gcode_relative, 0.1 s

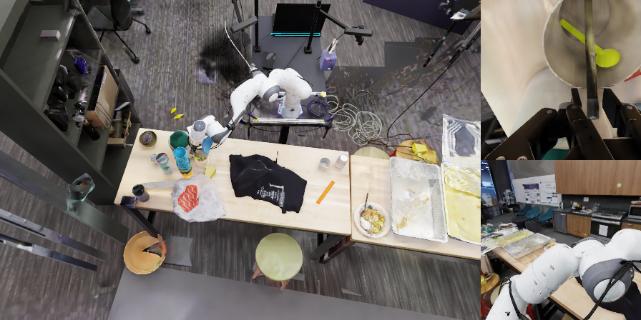R 413 -677 141, -9 -22 -97, 95 -31 -2, 29. Camera 1412 -373 1897, -47 0 -88, 0 100 0

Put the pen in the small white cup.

G91 G1 X0.0 Y0.5 Z0.4 A0.1 B0.1 C0.0 S29.0
